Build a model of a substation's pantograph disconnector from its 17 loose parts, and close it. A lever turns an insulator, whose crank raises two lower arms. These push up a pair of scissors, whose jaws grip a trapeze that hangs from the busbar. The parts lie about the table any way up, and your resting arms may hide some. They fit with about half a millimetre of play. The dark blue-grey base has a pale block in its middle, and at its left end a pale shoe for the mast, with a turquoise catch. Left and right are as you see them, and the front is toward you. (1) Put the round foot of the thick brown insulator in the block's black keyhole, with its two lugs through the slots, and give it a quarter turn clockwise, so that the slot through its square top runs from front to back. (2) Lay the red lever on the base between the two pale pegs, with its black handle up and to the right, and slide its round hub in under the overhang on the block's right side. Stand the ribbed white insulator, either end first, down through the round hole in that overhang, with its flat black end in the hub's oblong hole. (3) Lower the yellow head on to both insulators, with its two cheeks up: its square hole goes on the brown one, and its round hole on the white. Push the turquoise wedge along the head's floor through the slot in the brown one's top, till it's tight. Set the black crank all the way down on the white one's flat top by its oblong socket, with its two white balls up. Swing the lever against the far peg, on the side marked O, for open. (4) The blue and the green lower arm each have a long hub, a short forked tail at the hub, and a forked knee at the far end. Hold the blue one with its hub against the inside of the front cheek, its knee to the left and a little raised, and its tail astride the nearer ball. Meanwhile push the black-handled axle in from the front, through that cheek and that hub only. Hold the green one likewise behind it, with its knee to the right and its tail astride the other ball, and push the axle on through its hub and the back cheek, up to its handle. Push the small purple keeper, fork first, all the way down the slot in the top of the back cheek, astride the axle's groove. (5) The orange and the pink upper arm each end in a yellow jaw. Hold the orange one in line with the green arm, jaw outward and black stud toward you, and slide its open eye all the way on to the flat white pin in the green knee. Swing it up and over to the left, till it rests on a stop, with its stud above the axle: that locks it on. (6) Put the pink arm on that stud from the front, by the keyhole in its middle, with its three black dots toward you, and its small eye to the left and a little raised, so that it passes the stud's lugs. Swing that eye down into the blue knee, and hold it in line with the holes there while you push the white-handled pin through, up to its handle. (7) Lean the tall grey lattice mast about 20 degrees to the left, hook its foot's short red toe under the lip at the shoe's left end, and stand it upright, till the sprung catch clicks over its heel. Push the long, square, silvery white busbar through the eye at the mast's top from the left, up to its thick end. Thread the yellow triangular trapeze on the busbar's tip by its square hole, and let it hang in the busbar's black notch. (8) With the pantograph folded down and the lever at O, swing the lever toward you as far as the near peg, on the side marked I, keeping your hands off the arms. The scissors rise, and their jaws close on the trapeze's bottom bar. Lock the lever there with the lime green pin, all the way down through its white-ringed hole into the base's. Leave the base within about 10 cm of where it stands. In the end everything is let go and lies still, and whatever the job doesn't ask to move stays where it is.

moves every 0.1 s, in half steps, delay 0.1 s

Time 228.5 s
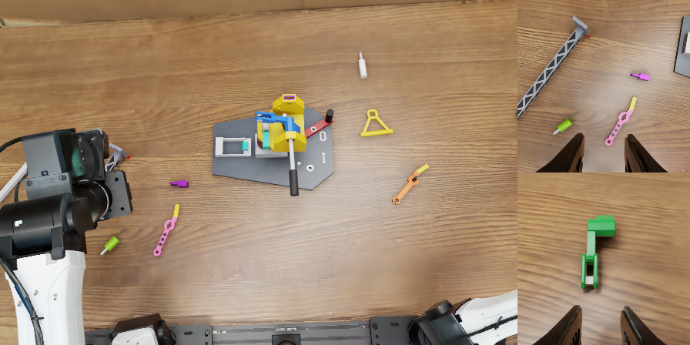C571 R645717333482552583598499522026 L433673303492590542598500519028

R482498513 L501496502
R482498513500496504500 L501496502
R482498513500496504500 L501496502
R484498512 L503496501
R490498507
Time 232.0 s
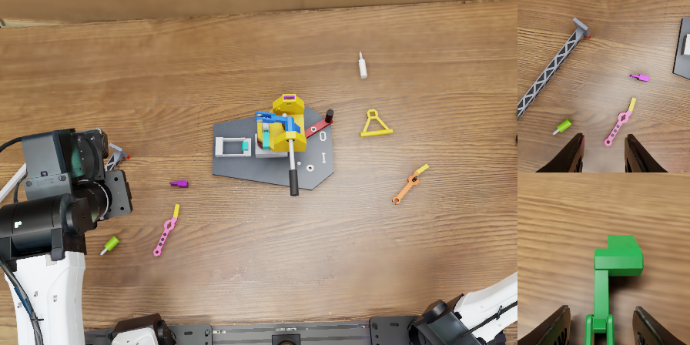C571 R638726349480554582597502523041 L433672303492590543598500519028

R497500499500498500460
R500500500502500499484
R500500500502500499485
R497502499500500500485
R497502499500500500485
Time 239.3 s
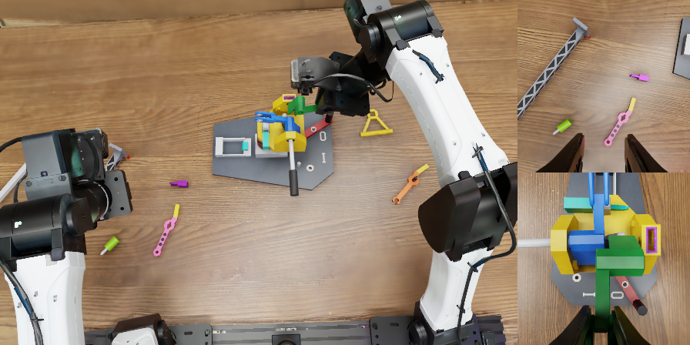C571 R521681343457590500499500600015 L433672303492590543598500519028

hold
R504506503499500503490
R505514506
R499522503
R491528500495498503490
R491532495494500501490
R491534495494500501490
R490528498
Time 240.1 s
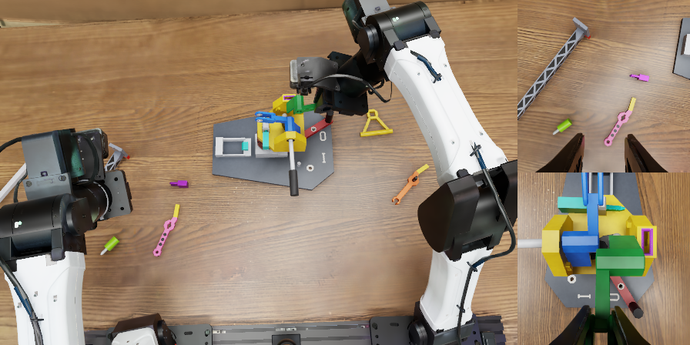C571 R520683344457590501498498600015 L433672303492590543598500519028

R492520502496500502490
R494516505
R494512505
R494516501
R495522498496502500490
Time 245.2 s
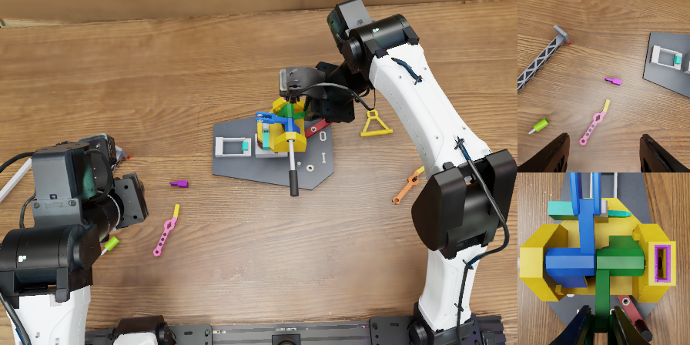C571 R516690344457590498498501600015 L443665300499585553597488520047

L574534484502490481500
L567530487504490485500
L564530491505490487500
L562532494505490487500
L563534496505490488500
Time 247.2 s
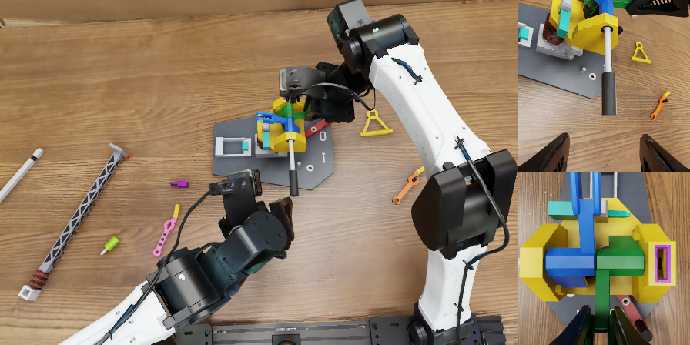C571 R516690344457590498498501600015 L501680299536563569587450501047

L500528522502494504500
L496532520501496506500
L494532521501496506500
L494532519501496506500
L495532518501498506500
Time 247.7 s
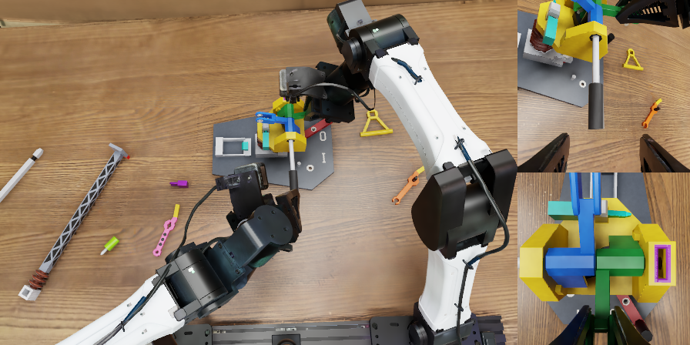C571 R516690344457590498498501600015 L504680302537560571585447501047

L495532516499498507500
L492532511497498508500
L490532507497498508500
L491528504497500508500
L490528503497500508500
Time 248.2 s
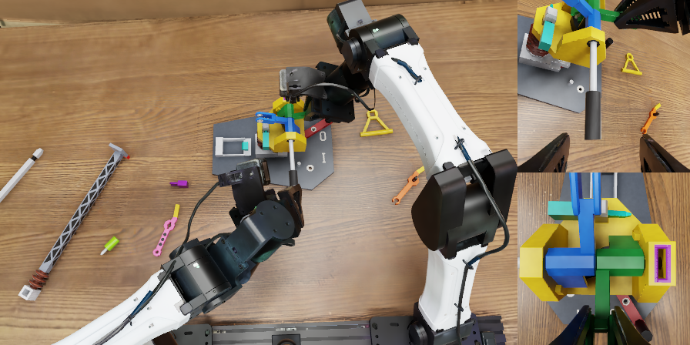C571 R516690344457590498498501600015 L505680304537559572584446501047

L490528503497500508500
L490528503497500508500
L492524502496500506500
L496514500
L498506501
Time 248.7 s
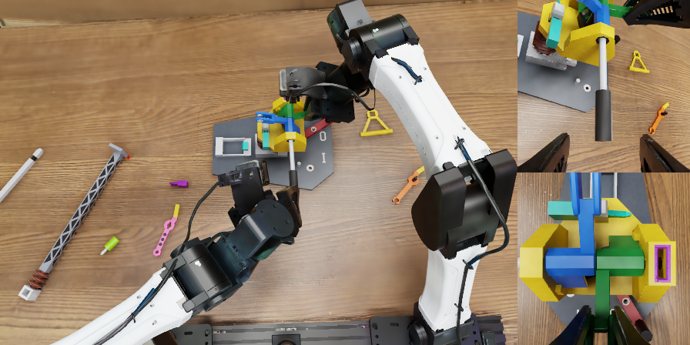C571 R516690344457590498498501600015 L504683305535561571586449502047

hold
hold
hold
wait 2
L514502515
L526504530500498500500
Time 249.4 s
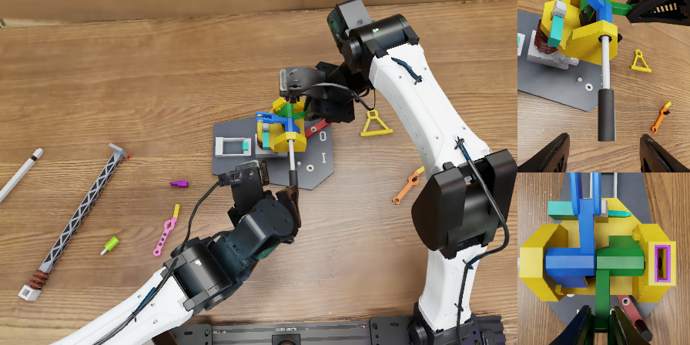C571 R516690344457590498498501600015 L504684305535561571586449502047

L525502528
L523492529
L522480531505500493500
L521484530506500495500
L518484523505500496500
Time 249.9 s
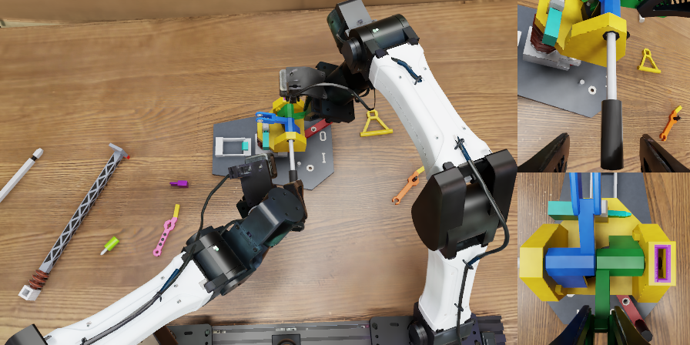C571 R516690344457590498498501600015 L506690310532564570587451504047

L515484517505500496500
L514484515505500496500
L512488516
L511494513
L508498512501500497500
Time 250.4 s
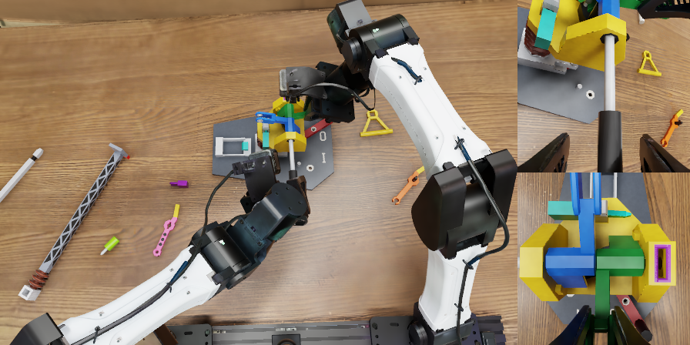C571 R516690344457590498498501600015 L508692312533563570587451504047

L506500508
L504498505
L504492505
L504490505
L504490503
L505490502
L505490502
L505490502
L505490502
L505490502
L504492503
L504492503
L504492503
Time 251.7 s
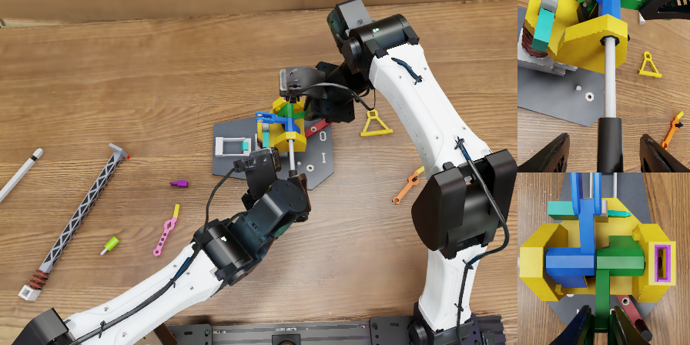C571 R516690344457590498498501600015 L508692313533563570587451504047

L504494503
hold
hold
hold
hold
L500502500501500502460
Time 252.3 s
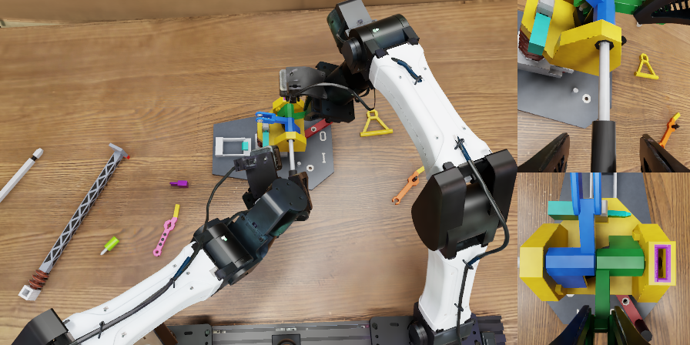C571 R516690344457590498498501600015 L508691314533563571586450504047

L500502500501500502460
L498500501500500500475
L498500501500500500485
L500500500500500500485
L499500498500500500486
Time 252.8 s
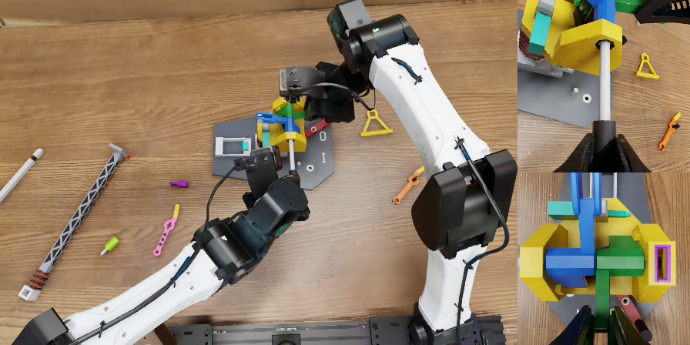C571 R516690344457590498498501600015 L508691314533563571587450504016

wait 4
L493516499500500504490
L487530500502500508490
L484536499501500511490
L487528502502500508490
L494518505502500504490
L495514509
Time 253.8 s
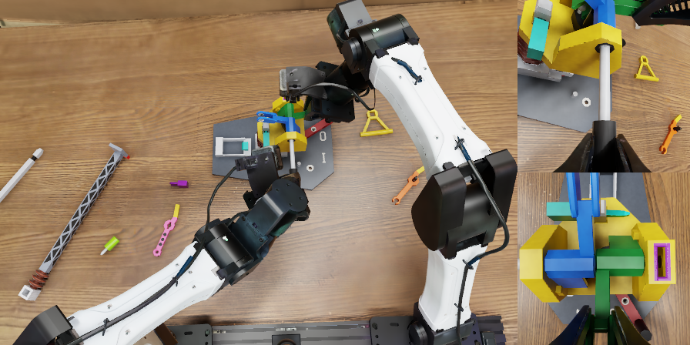C571 R516690344457590498498501600015 L509692315533561572587450502016

L496512511
L496506515501500502490
L498500519502500499490
R500502496 L500500518
R500504496 L499502516
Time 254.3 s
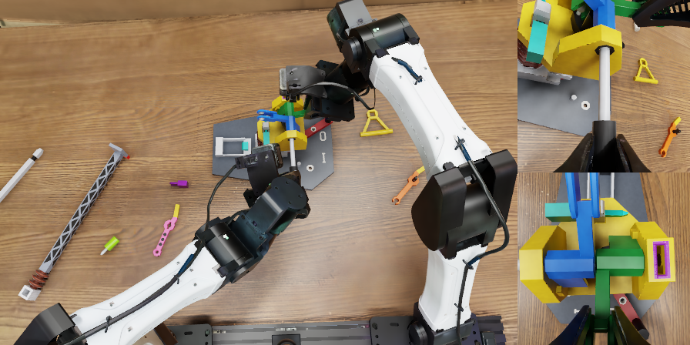C571 R516690345457590499498500600015 L509692315534560572587450502015

R500504496 L499500516
R500502496 L499502516
R500504496 L499500516
R501502497 L499500516
R501504497 L499500516
R501502497 L499500516
L499500516
L499500516
L499500516
L497500517
L499500516
R504500498 L497500517
R506496499 L497500517
R507498501 L497500517
R507500501 L497500517
R504502498 L497500517
L497500517
R499504498 L497500517
R499504498 L497500517
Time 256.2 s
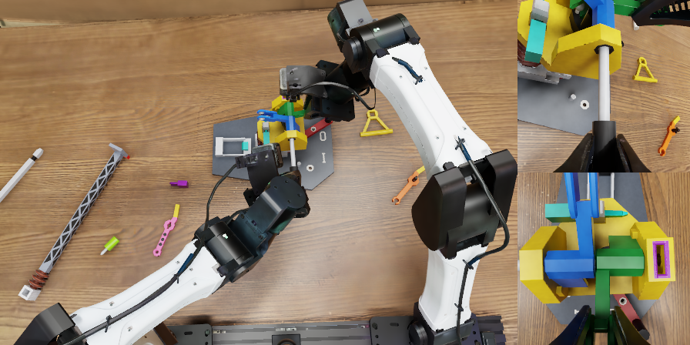C571 R516690345456590499498500600015 L509692315534560572586450501015

R499504498 L497500517
R497502499 L496500515
R497500499 L497500517
R496496502 L497500517
R497492504503500501490 L497500517
R498490505 L496500515
R500488504 L496500515
R503486505 L497500517
R505488506 L497500517
R508490507 L497500517
R504494503 L496500515
R497500499 L496500515
R496502497500500500490 L497500517
R500502496 L497500517
R501502497 L496500515
R501502497 L497500517
L496500515
L496500515
R501502497 L497500517
L497500517
L496500515
L496500515
L496500515
L496500515
L496500515
L496500515
L504504507503496501490
L509506500504494503490
L509506500504494503490
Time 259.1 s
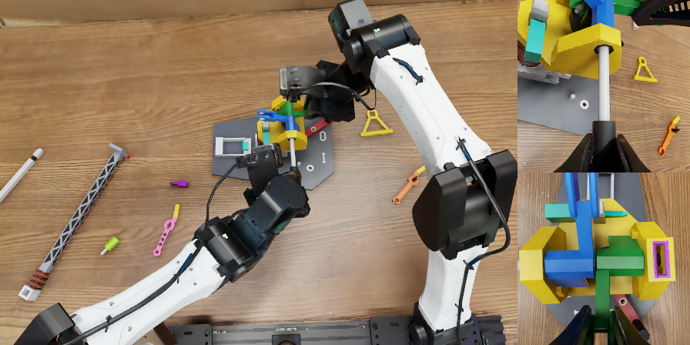C571 R516690345456590499498500600015 L509692315534560572586450501015

L498504505
L491502509502500499490
L493502508
L491504504
L488504503500504500490
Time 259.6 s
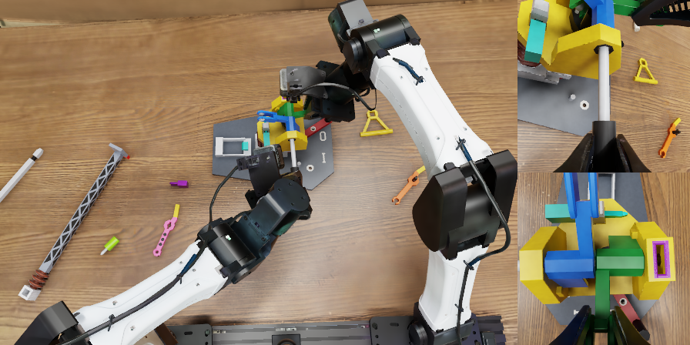C571 R516690344456590499497499600015 L509692315533560573586450502015

L491502509
L494502514
L495502518501500502490
L496502515
L496502515
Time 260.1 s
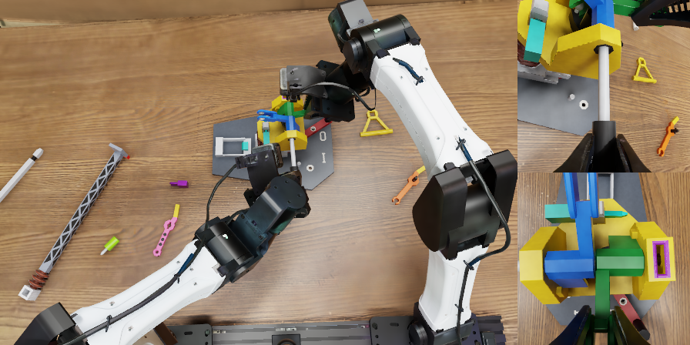C571 R516690345456590500499500600015 L509692316534560572586449502015

L496502515
L496502515
L496502515
L496502515
L496502515
L496502515
L496500515
L496500515
L496500515
L496500515
L496500515
R504498500 L496500515
R509494500 L496500515
R509496500 L496500515
R509498500 L496500515
R507500501 L496500515
R504502500 L496500515
R502502499 L496500515
R499504498 L496500515
R496502500 L496502515
R493500499 L496500515
R492496502 L496500515
R492492502502498499490 L496500515
R493488504 L496500515
R495484507504500503490 L496500515
R497484508 L496500515
R501484506 L496500515
R504486507 L496500515
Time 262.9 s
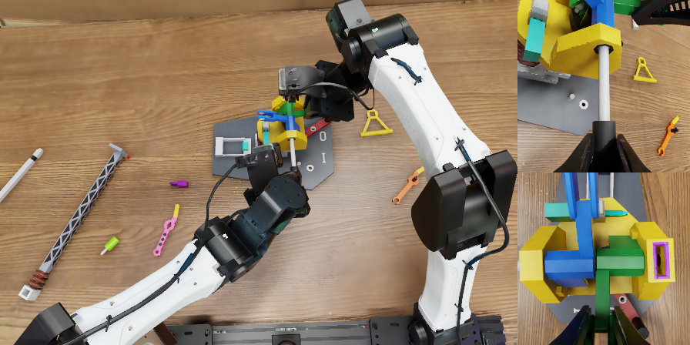C571 R516690345457590500498499600015 L509692316535560572586449502015

R507488505 L496500515
R504494503502500504490 L496500515
R503498501 L496500515
R500502500499500503490 L496500515
R501502497 L496500515
L496500515
L496500515
L496500515
L496500515
L496500515
L496500515
L496500515
L496500515
L496500515
L496500515
L496500515
L496500515
L501506506504498503490
L504510498504496505490
L503512496504496505490
L495510503504496503490
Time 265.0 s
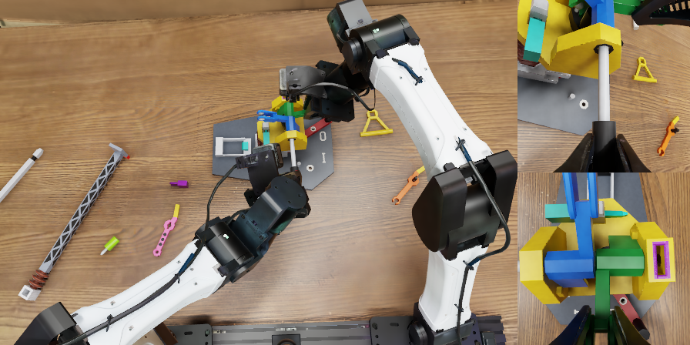C571 R516690344456590500498499600015 L509692315534560572586449502015

L489506505
L487506504501500502490
L486504503
L488502508
L493500512
L495500518
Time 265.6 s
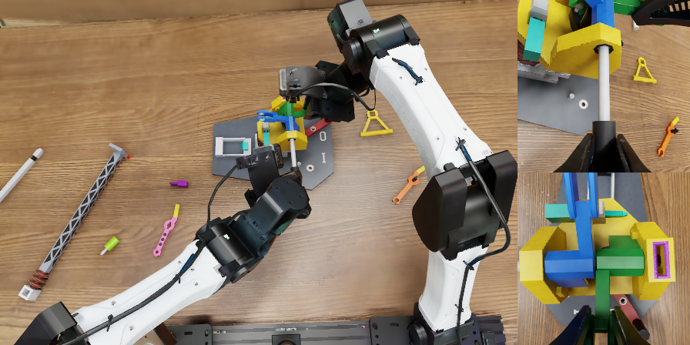C571 R516690344456590500498499600015 L509692315534560572586449502015

L495500516
L495500516
L495500516
L495498516
L495500516
L495500516
L495500516
L495498516
L495500516
L495498516
L495498516
L495498516
L495498516
R507498501 L495498516
R512496501 L495500516
R512498501 L495498516
R507500501 L495498516
R504502498 L495498516
R499504498 L495498516
R497502499 L495500516
R496502500 L495498516
R495498503 L495498516
R493494504503500501490 L495498516
R492490506 L495498516
R492486506 L495498516
R497484508 L495498516
R500482509 L495498516
R504484507 L495498516
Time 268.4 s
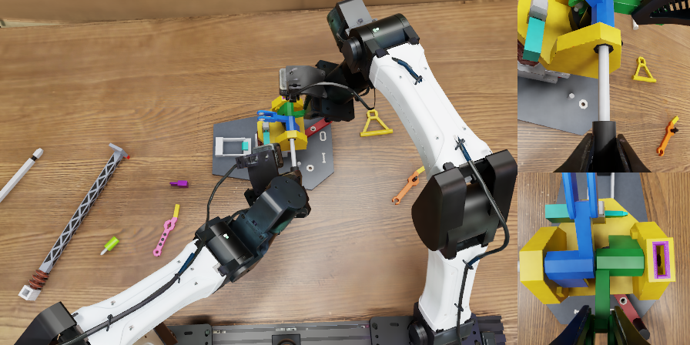C571 R516690345457590499498500600015 L509692316535560572586449502015

R508484507 L495498516
R509488505 L495498516
R508492503 L495500516
R503496501503500501490 L495498516
R499500498 L495500516
R498502496 L495498516
R503502496 L495498516
R503502496 L495498516
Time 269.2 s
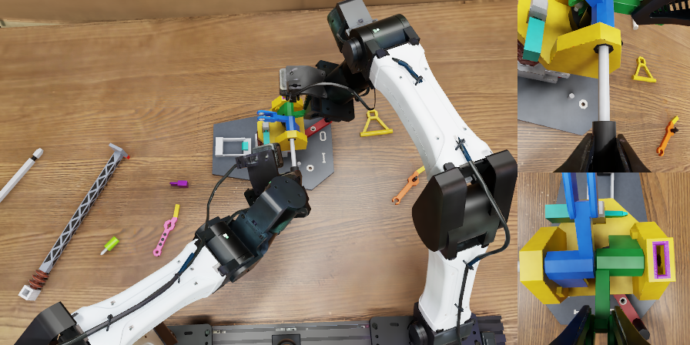C571 R516690345456590500498500600015 L509692316535560572586449502015

R503502496 L495500516
R503502496 L495498516
R503502496 L495498516
L495498516
L495498516
L495498516
L495498516
L495498516
L495498516
L495498516
L495498516
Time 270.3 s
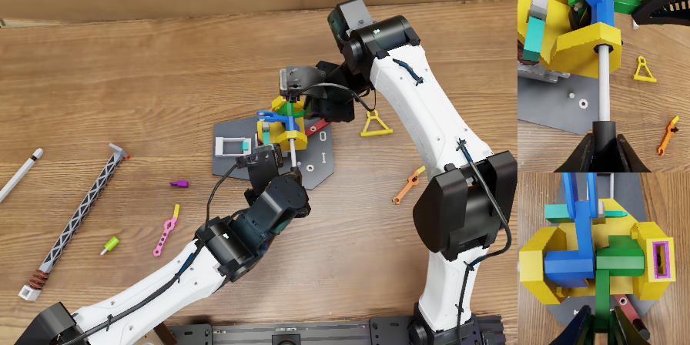C571 R516690344456590500498499600015 L509692315535561572586449502015

L497506508
L500510500504496503490
L501514497504496505490
L494512501504496503490
L488508503
L487504506501500502490
L489498505
L492498511
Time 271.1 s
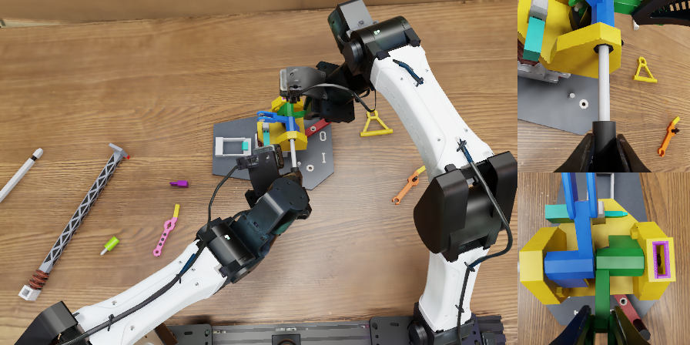C571 R516690344456590500498499600015 L509692315534560572586449502015

L493498517
L495498518503500501490
L495498518
L495498516
L495498516
L495498516
L495498516
L495498518
L495498516
L495498516
L495498516
L495498516
L495498516
L495498516
L495498516
R508496503 L495498516
R515492504 L495498516
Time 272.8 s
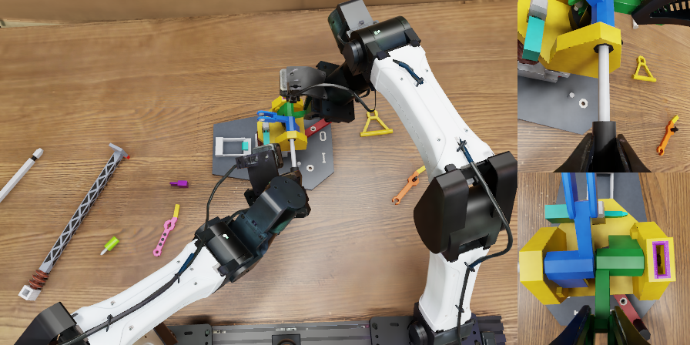C571 R516690344456590500499499600015 L509692315535561572586449502015

R515496504 L495498516
R512500501 L495498516
R509502500 L495498516
R506504499499500498490 L495498516
R502504499 L495498516
R497504499499498498490 L495498518
R496500502 L495498516
R495496504 L495498516
R495492507502498499490 L495498516
R494488510 L495498516
R498486510 L495498516
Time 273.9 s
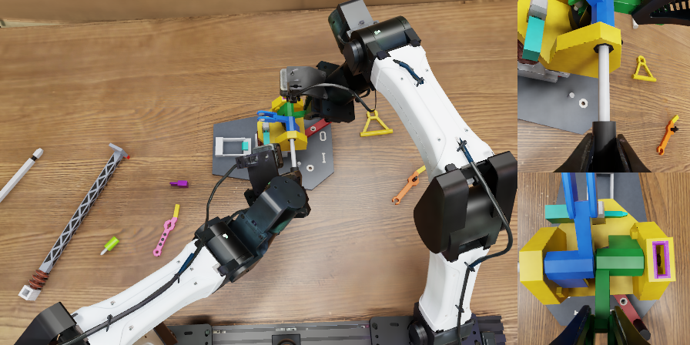C571 R516690344456590500499499600015 L509692315535561571586449501015

R501484511 L495498516
R504484509 L495498516
R509484509 L495498516
R512488507 L495498516
R511492504503500501490 L495498516
R505494502 L495498516
R502498499 L495498516
R497500499500498500490 L495498516
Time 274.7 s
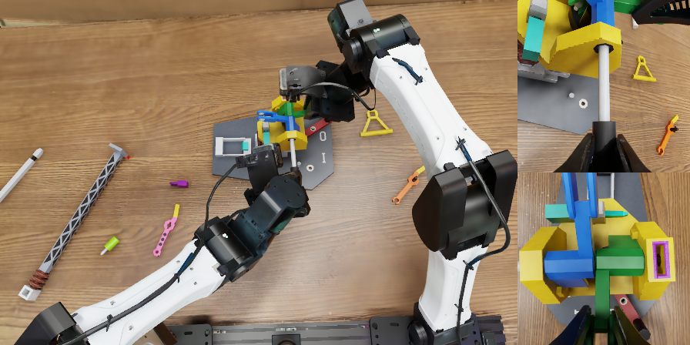C571 R516690344456590500498499600015 L509692315535561571586449501015

L495498516
L495498516
L495498516
L495498516
L495498516
L495498516
L495498516
L495498516
L495498516
L495498516
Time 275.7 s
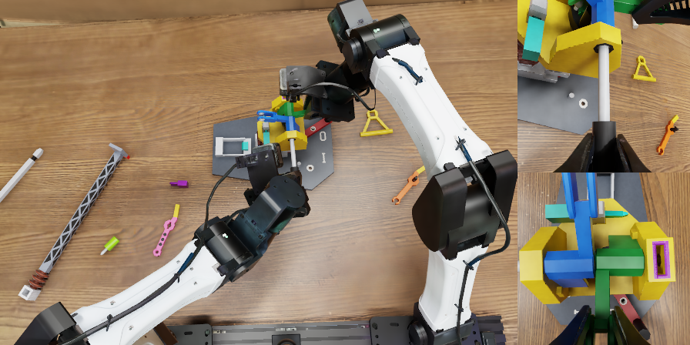C571 R516690345456590499498500600015 L509692315535561571586449501015

L495498516
L495498516
L495498516
L497504508504496503490
L500510500504494505490
L501512497504494505490
L494510501504494503490
L490508503504498503490
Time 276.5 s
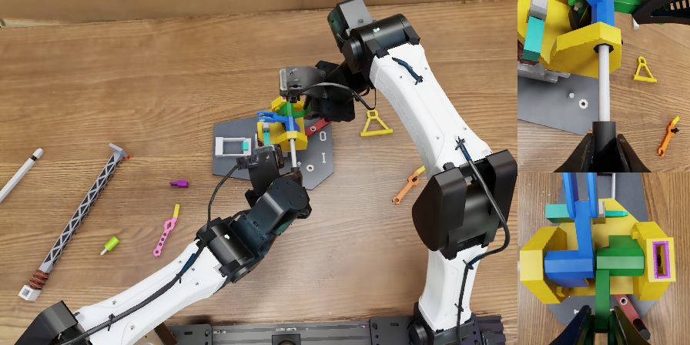C571 R516690344456590499497500600015 L510693315534560572586449502015

L487502504
L485498505503500501490
L489498510
L492498515
L493498517
L493498517
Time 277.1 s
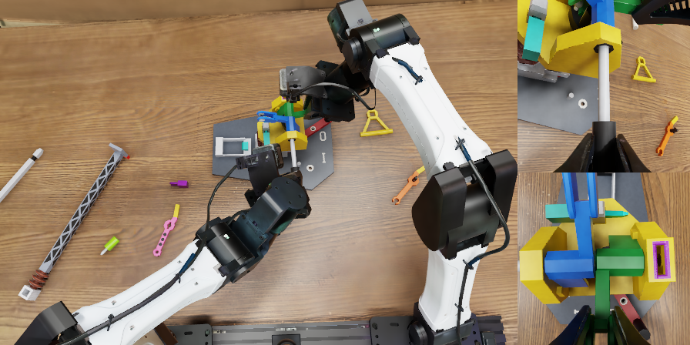C571 R516690344456590499497500600015 L510692315535560572586448502015

L493498517
L493498517
L493498517
L495498516
L493498517
L493498517
L493498517
L493498517
L493498517
L493498517
L493498517
L495498516
R509496500 L493498517
R516492501 L493498517
R513494500 L493498517
R513498500503502501490 L493498517
R509500500 L493498517
R505504497500502500490 L493498517
R502504495 L495498516
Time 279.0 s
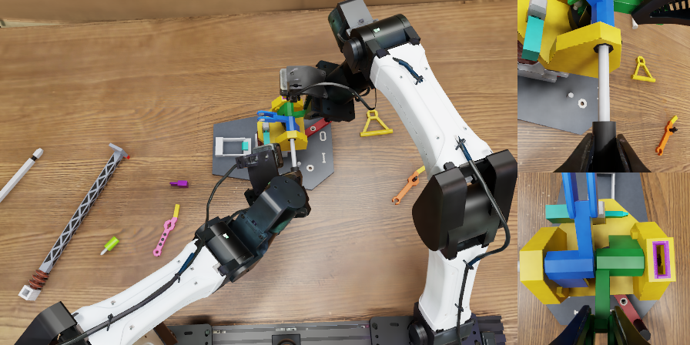C571 R516690345456590499498500600015 L509692315535560572585448502015

R498504496 L495498516
R495500498501500497490 L493498517
R494496501 L493498517
R495492504 L493498517
R493488508504500500490 L495498516
R497486508 L495498516
R502484508 L494498514
R506482508 L494498514
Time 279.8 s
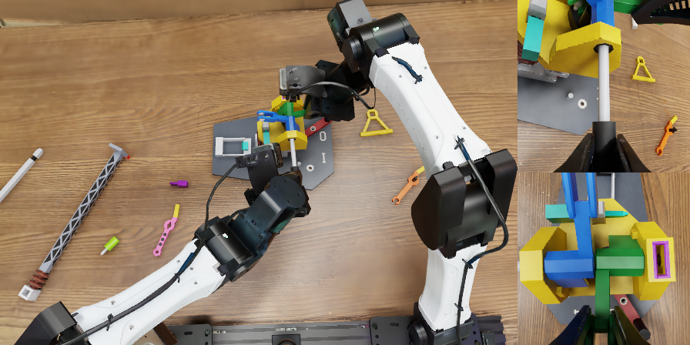C571 R516690345456590499498500600015 L509692316535560572585448502015

R510482506 L494498514
R511488504503502501490 L494498514
R513492503 L494498514
R507494501 L494498514
R504498498 L494498514
R500502496500500500490 L494498514
R501502493 L494498514
R501502493 L494498514
R502502495 L494498514
R502502495 L494498514
R502502495 L494498514
R502502495 L494498514
R502502495 L494500514
R502502495 L494498514
R502502495 L494498514
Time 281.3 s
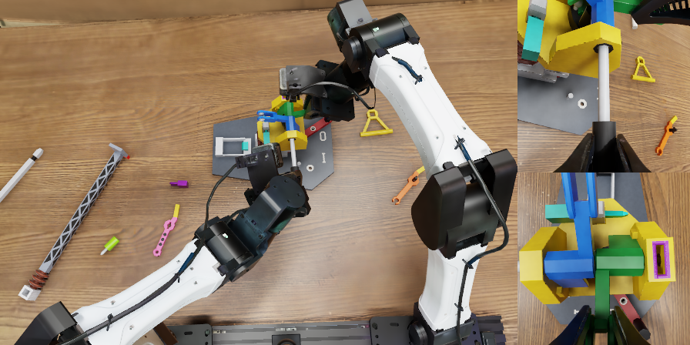C571 R516690345456590499498500600015 L509692316535560572585448502015

L494498514
L494498514
L495498516
L494498514
L495508504504498505490
L498516496503498505490
L498520492504498507490
L490516498503498505490
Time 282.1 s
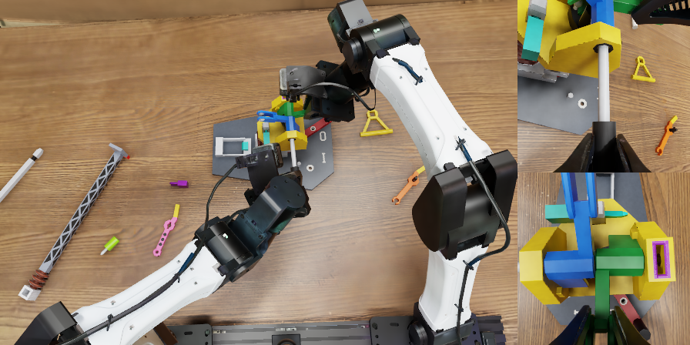C571 R516690344456590499498500600015 L510693315535560572586448502015

L486512503
L485506505501502502490
L487502504
L488502508
L493500512
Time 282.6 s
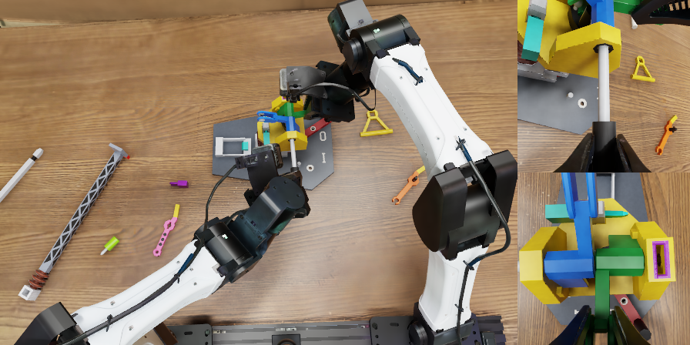C571 R516690344456590499498500600015 L509692315536560571585448501015

L495498518
L495498518
L495498518
L495498518
L495498518
L495498518
L495498518
L495498518
L495498518
L495498518
L495498518
L495498518
L495498518
L495498518
R506492504 L495498518
R514484506503500501490 L495498518
R513490505 L495498518
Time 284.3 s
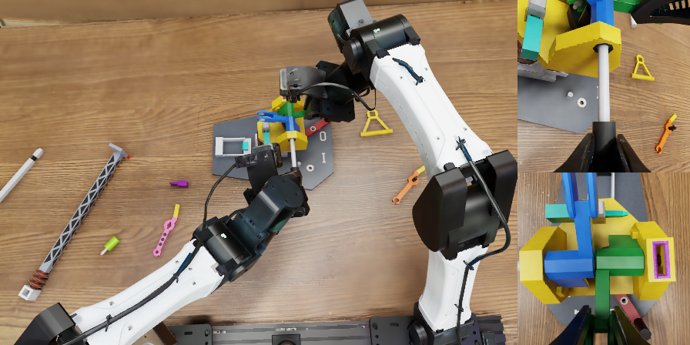C571 R516690344456590499498500600015 L509692315536560571585448501015

R514494502 L495498518
R512498501 L495498518
R509500500 L495498518
R504502498 L495498518
R497504499 L495498518
